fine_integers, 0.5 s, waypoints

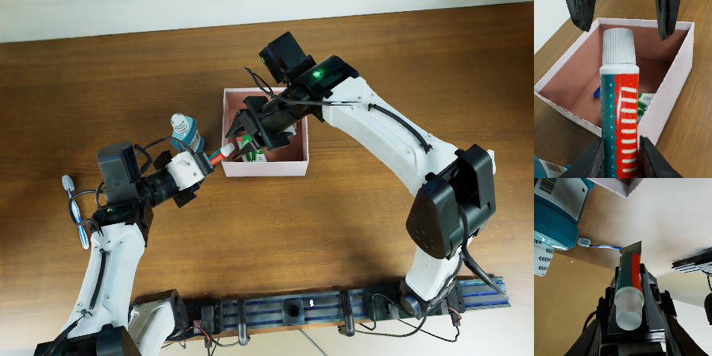R 302 92 207, -15 75 -64, -90 -37 -22, 36. L 290 148 156, 53 -72 -45, -85 -44 -29, 20. Camera -3 45 865, 33 -1 -94, -8 -100 -1
30242,9164,20700,-20518,12230,7544,3650,29005,14779,15636,19625,-14462,14357,2042

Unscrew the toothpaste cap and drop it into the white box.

30611,9785,19894,-20620,12527,7592,2997,28972,14839,15631,19619,-14477,14359,1345
